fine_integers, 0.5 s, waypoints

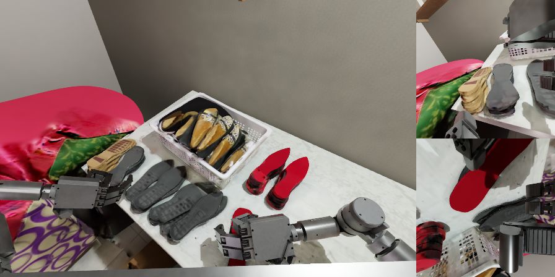R 257 -109 87, 41 23 -88, -25 -90 -35, 85, tips -59 -46 147, -84 -142 146, -60 -161 144, -6 -90 64. L 450 389 118, 81 33 -48, 33 -94 -9, 129, tips -61 47 147, -95 192 126, -73 218 119, -11 105 32. Base. Camera 58 -2 733, 69 -1 -72, -2 -100 -1
25665,-10875,8658,-27444,4608,-5416,8487,-5863,-4553,14746,-8430,-14201,14596,-6013,-16115,14353,-569,-9012,6382,44972,38865,11847,-24808,-3536,-14458,12894,-6145,4708,14660,-9469,19175,12614,-7333,21828,11940,-1108,10480,3234,0,0,0

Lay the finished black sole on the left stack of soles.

25591,-10982,6905,-28363,4433,-5218,9031,-5862,-4553,14746,-8429,-14199,14596,-6012,-16113,14353,-569,-9013,6386,44966,38862,11826,-24818,-3548,-14441,12900,-6163,4711,14663,-9472,19179,12613,-7364,21874,11914,-1106,10480,3240,-2,0,-1
